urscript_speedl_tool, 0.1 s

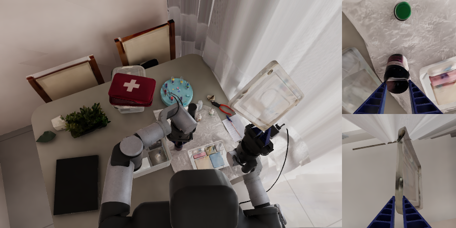R 327 815 312, 12 -99 11, -53 3 85, 14. L 44 1236 391, 0 100 -2, 100 0 -6, 35. Camera 1320, 0 91 40, 100 0 0

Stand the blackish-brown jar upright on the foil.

speedl(in_tool([0.000, 0.000, 0.000, 0.00, 0.00, 0.00]), a=5) # right
rq_move(255) # right
speedl(in_tool([0.003, -0.011, -0.002, 0.00, 0.00, -0.03]), a=5) # left
rq_move(207) # left
